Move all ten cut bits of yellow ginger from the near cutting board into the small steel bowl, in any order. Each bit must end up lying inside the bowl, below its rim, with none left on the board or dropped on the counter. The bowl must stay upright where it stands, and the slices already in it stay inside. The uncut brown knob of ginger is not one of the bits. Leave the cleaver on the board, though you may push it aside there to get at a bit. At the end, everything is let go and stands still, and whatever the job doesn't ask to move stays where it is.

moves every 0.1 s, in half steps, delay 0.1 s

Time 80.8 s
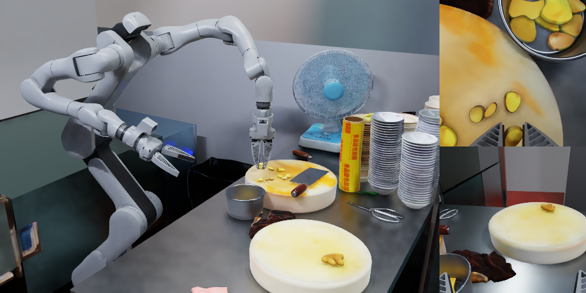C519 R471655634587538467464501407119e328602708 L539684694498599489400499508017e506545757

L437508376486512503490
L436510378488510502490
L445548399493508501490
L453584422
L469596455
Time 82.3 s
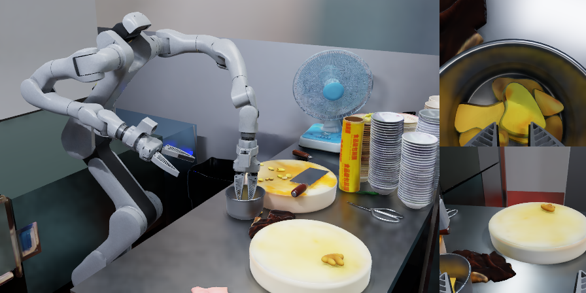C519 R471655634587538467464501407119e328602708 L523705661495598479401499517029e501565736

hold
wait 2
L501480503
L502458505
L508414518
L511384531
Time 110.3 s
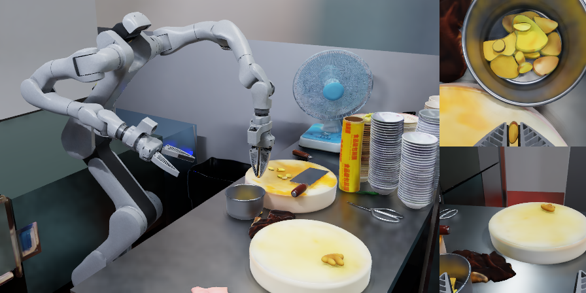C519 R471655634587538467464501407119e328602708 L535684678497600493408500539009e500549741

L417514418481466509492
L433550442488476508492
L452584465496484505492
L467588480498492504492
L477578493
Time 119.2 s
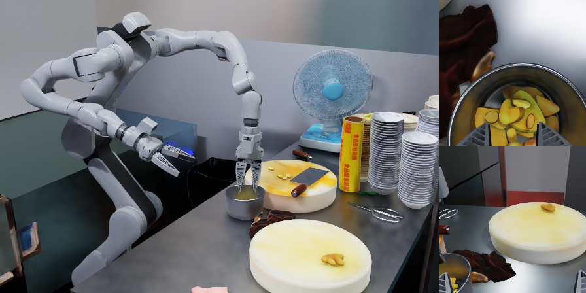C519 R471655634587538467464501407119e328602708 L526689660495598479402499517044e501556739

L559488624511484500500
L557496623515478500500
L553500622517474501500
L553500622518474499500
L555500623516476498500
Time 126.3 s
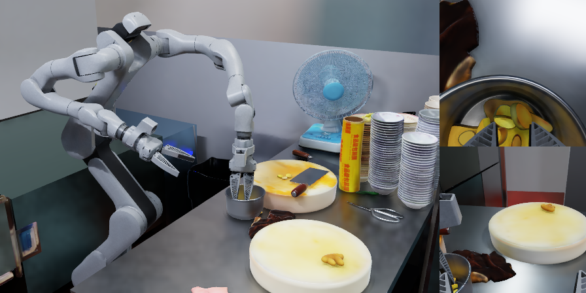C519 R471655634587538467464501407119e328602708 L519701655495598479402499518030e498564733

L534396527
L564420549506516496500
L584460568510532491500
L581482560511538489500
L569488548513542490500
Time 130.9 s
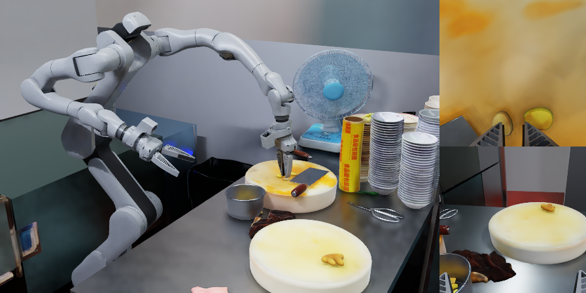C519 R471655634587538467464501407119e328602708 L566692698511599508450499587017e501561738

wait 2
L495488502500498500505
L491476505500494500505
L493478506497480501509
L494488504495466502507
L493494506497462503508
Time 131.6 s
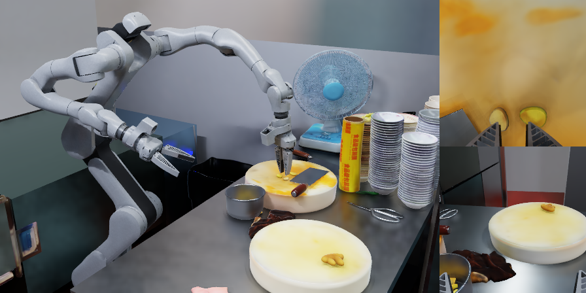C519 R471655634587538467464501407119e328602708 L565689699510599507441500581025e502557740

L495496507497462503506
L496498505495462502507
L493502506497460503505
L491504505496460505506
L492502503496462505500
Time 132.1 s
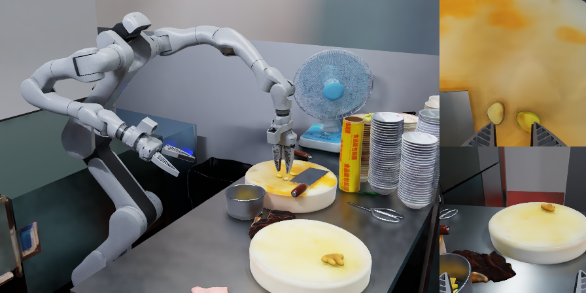C519 R471655634587538467464501407119e328602708 L563688699505600506417501555035e502556741

L493502506495462502506
L494502504495460502505
L492502508496460505505
L495504507496460505500
L494504508497466503500
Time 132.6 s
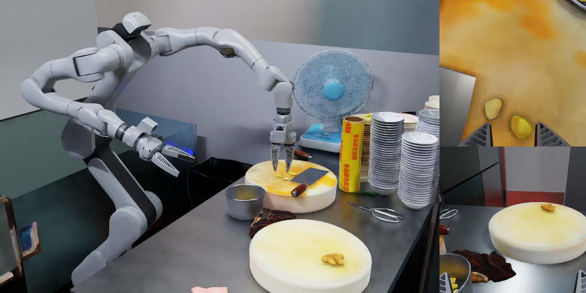C519 R471655634587538467464501407119e328602708 L562687700500600502403500523042e503557742

L491504507497472501500
L489504506497478501500
L493502506499488502500
L497502503
hold
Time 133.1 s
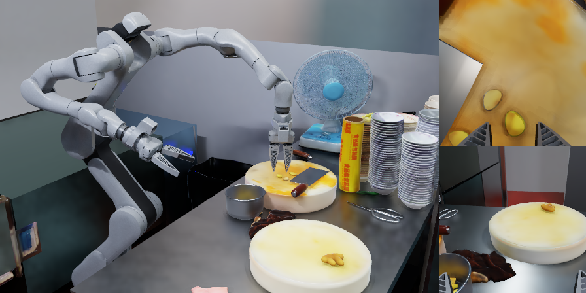C519 R471655634587538467464501407119e328602708 L561688702499600500400499504043e503557743

L497502497
L497502497
L496504498
L496502498
hold
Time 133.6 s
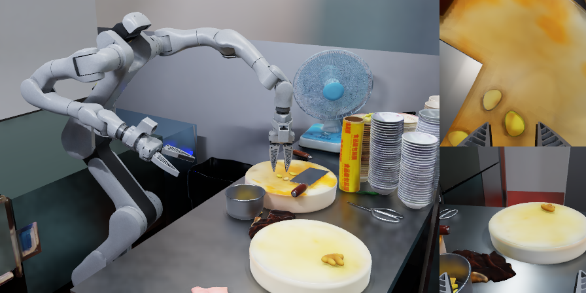C519 R471655634587538467464501407119e328602708 L561688701499600500400499503043e503557743

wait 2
L500508500
L498516499
L501518498500502500496
L501516498
L502514501
L506508502
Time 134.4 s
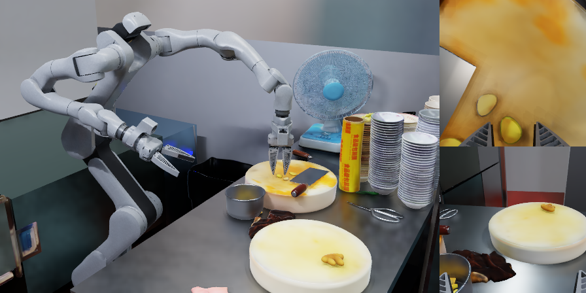C519 R471655634587538467464501407119e328602708 L560691701498600500400498503039e503560742

L506508500
L506510500
L506512502
L506510502
L506506502499502497461
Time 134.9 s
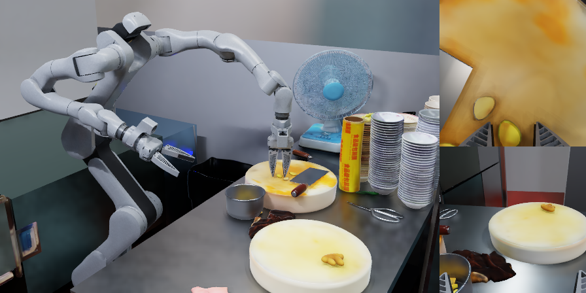C519 R471655634587538467464501407119e328602708 L559693701498600500400498503039e503561742

L508502501499502497461
L504500500500500500480
L504500500500500500480
L504500502501502498480
L504500502
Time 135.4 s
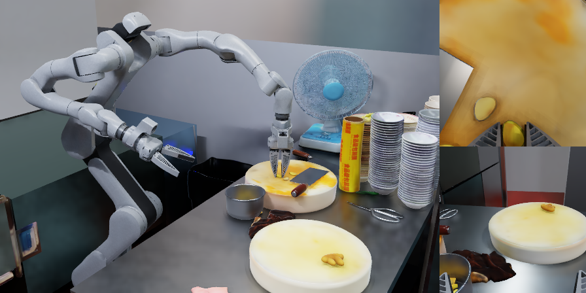C519 R471655634587538467464501407119e328602708 L560694701498600499400498503021e504562742

L504500502
L504500502
L504500502
L504500502
L499482497
L493466491
L466450462497500501490
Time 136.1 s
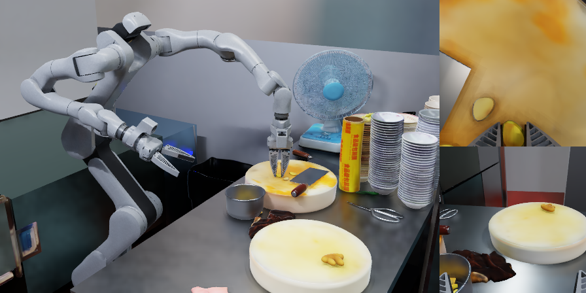C519 R471655634587538467464501407119e328602708 L559693701499600500400499505021e504560743

L439444433493502501490
L420464417487508501490
L411486413482512501490
L404496412481512503490
L404498412479512504490
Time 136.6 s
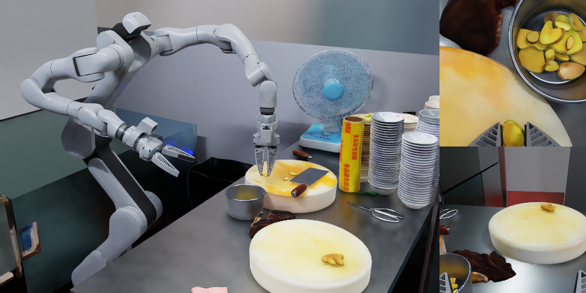C519 R471655634587538467464501407119e328602708 L541685681498599489401499511021e503552745

L415530423483510504490
L423562435490506502490
L445580460
L467582480
L490562494
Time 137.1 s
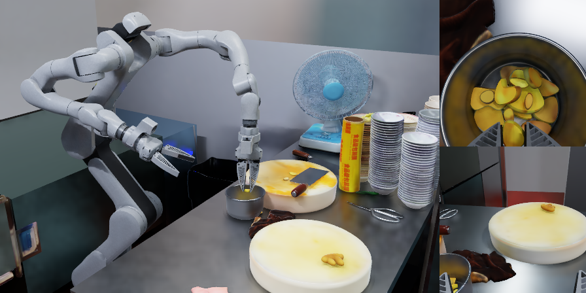C519 R471655634587538467464501407119e328602708 L525696666496598479402500517021e504558744

L493540495
L499518497499500502514
L501506498499500502514
L501500498500500500512
hold
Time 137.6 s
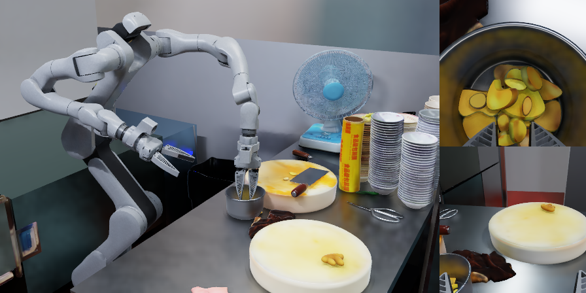C519 R471655634587538467464501407119e328602708 L524703665495598479402499517031e503563741

hold
hold
hold
L501478503
L505456504
L524418515
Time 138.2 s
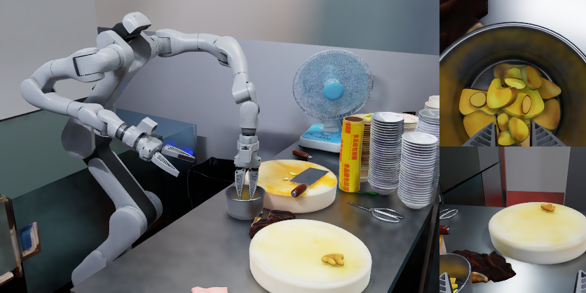C519 R471655634587538467464501407119e328602708 L524701665495598479402499518032e504562742

L545392527
L585424551503490499500
L615470572506484496500
L625496580508480497500
L622500575505478498500
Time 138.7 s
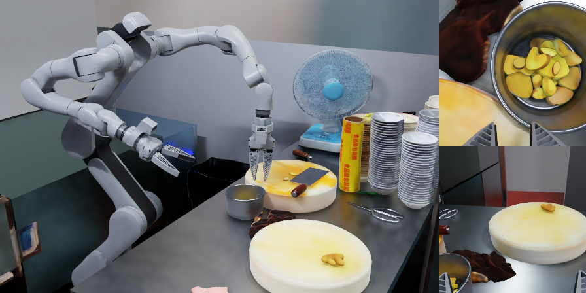C519 R471655634587538467464501407119e328602708 L541687678496598483401498510032e505553748

L610506568503484499500
L597508562503490499500
L567506541
L540504523
L516502509
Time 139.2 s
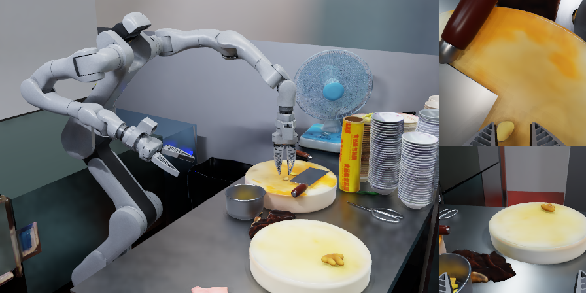C519 R471655634587538467464501407119e328602708 L565687694499599486400499500032e505559747

L504502502
hold
hold
L499508497
L499514497
L501518498
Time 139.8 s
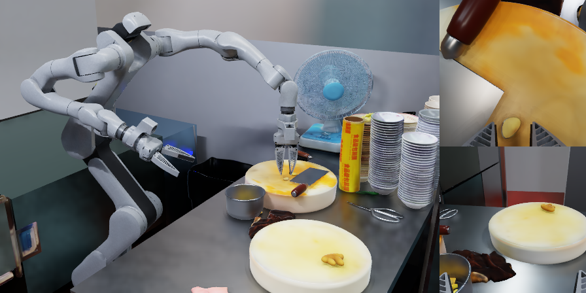C519 R471655634587538467464501407119e328602708 L566689694499599486400499500032e505560747

L503516497
L503514499
L501512498
L500512500
L500512500
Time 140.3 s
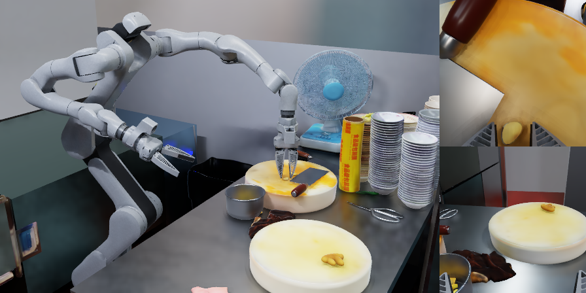C519 R471655634587538467464501407119e328602708 L566692694499599485400499500032e505563745

L503510499
L503506499500500500468
L500502500500500500468
L500500500500500500482
L500500500500500500482
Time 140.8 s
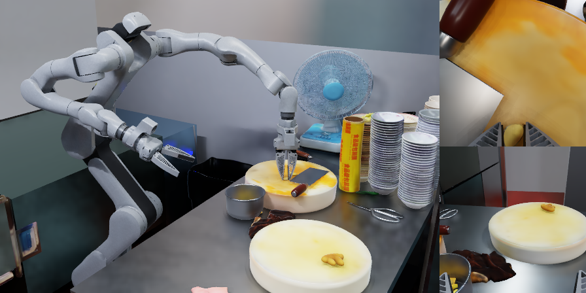C519 R471655634587538467464501407119e328602708 L566694694499599485400499500019e505565745

L502500501500500500482
hold
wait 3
L495484496
L489470489
L467452465
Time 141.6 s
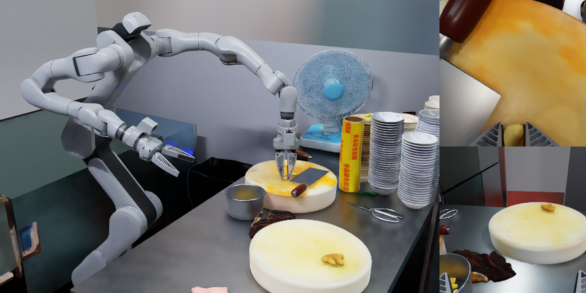C519 R471655634587538467464501407119e328602708 L565693693499599486400499500019e505563745

L445444440497502501490
L424462423497508501490
L414482414496512500490
L405494410496514500490
L407496411494516500490
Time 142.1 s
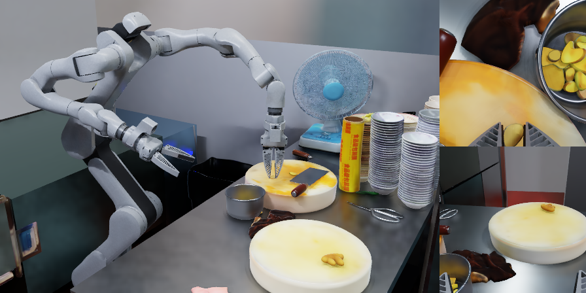C519 R471655634587538467464501407119e328602708 L549685676498599483400499506019e503555743

L405498410495516502490
L404502412495514502490
L418536427497508501490
L430570445
L455580468
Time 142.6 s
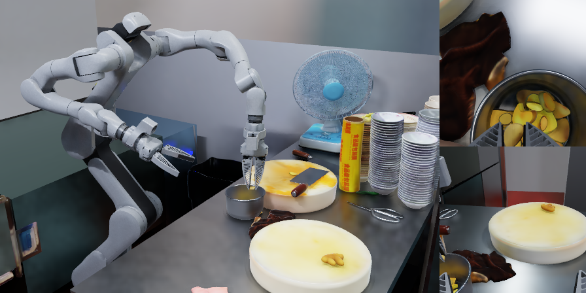C519 R471655634587538467464501407119e328602708 L528689655496598479401500517019e498557734

L473576487
L492556494
L493536495
L494516498500502500516
L498504499500502500516
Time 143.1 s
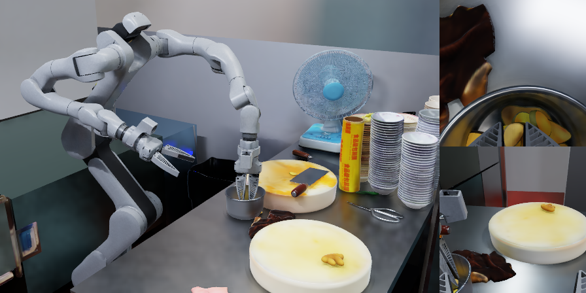C519 R471655634587538467464501407119e328602708 L524702652495598480401499517019e495568728

L498500499500500500514
hold
hold
hold
hold
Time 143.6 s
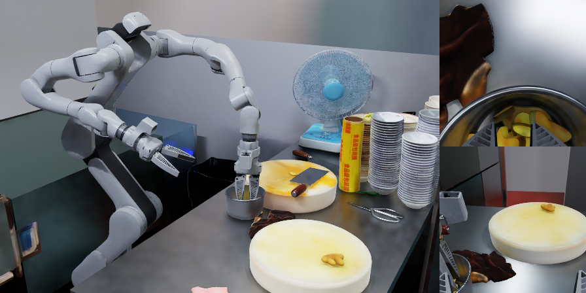C519 R471655634587538467464501407119e328602708 L524703652495598480402499518033e495568728

hold
hold
L500480500
L503460503
L524420516
L539392531
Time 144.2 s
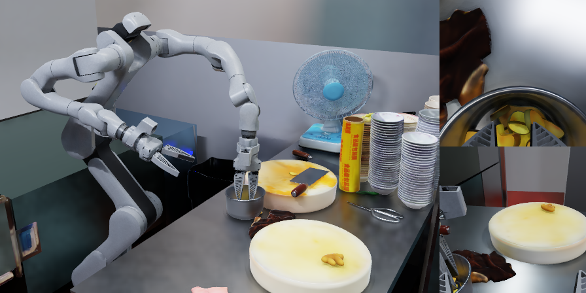C519 R471655634587538467464501407119e328602708 L523698653494598480402498518033e496565730

L572420561498486499505
L595460583498474499505
L598486591501460498507
L586494584501452498506
L574500577500450500507
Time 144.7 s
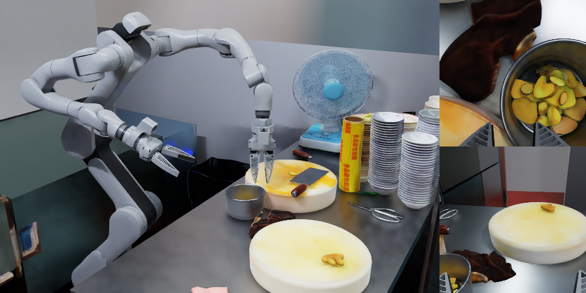C519 R471655634587538467464501407119e328602708 L541685669499598478400499497039e504555744

L568506576500450500505
L569506574500448500507
L569506574502448501506
L577506584502450501500
L584506589500450500500
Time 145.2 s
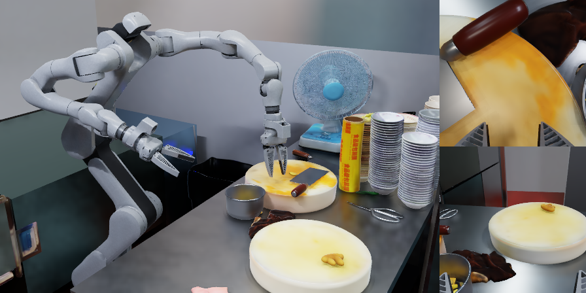C519 R471655634587538467464501407119e328602708 L558685686509598480412499453048e508557756

L584506589500464500500
L578506583500478500500e501502503
L557502561502490501500e499498493
L546488526
L519496512
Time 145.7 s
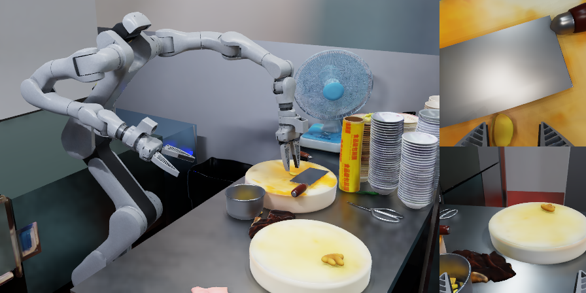C519 R471655634587538467464501407119e328602708 L575686705512598483424498435048e509559759

L507502509
L505500504
L505500504
L504502506
L504502506
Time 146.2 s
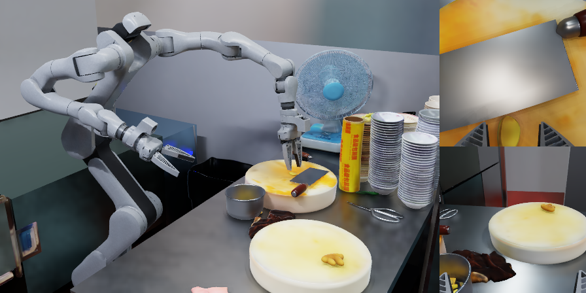C519 R471655634587538467464501407119e328602708 L577686705512598483424498435048e509560758

L503500503
hold
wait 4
L498508504
L497518507
L498522506499500497495
